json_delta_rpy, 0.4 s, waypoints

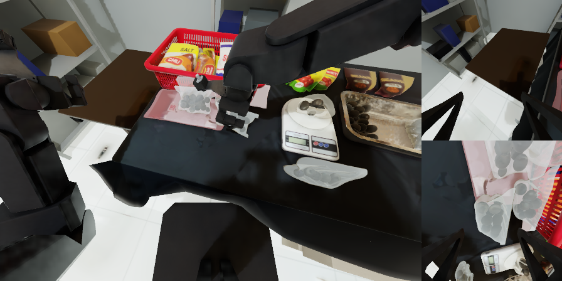R 484 -41 87, 21 -6 -98, 93 -31 21, 94. L 497 421 147, 75 38 -54, 34 -92 -18, 99. Base. Camera 217 25 380, 51 0 -86, 1 -100 0

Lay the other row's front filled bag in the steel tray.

{"right": {"position": {"x": 0.7, "y": -4.2, "z": -32.3}, "rotation": {"roll": -0.7, "pitch": 0.8, "yaw": -0.3}, "grip": 0.95}, "left": {"position": {"x": 0.2, "y": 0.0, "z": 0.0}}}
